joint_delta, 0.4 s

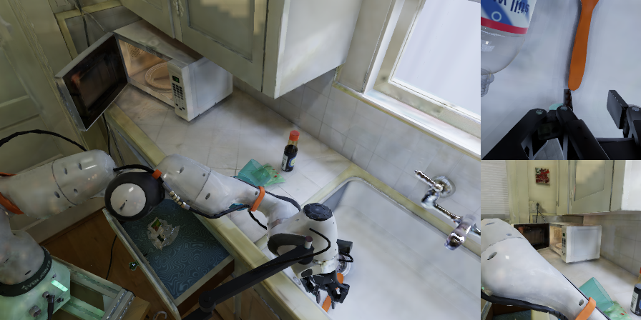R joints -42 79 -42 -55 31 134 115, 300 -765 -119, -19 -30 -93, -6 -95 32, 42. Camera -113 -658 827, 64 27 -72, 40 -92 1

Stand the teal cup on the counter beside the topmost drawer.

R514472495474498493495499
